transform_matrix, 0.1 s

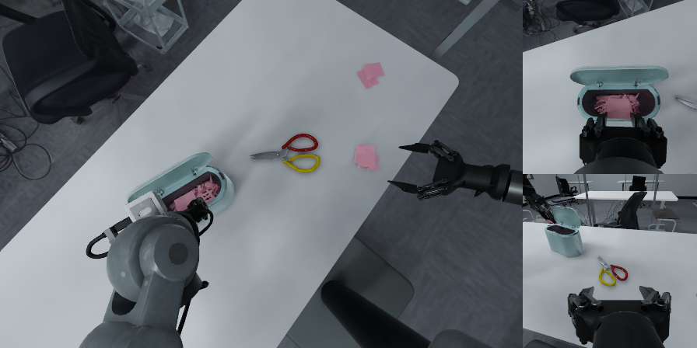R 305 -318 174, 79 25 -56, 30 -95 -1, 89. L 598 74 177, 33 -10 -94, -29 -96 0, 49. Camera 444 -1 755, 14 -16 -98, -75 -66 0
right matrix: 0.535 0.297 0.791 0.305 0.155 -0.955 0.253 -0.318 0.830 -0.013 -0.557 0.174; gripper: 0.089
left matrix: 0.897 -0.294 0.329 0.598 -0.278 -0.956 -0.098 0.074 0.343 -0.004 -0.939 0.177; gripper: 0.049

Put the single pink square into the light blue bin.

left matrix: 0.897 -0.294 0.330 0.604 -0.276 -0.956 -0.100 0.072 0.345 -0.001 -0.939 0.166; gripper: 0.042
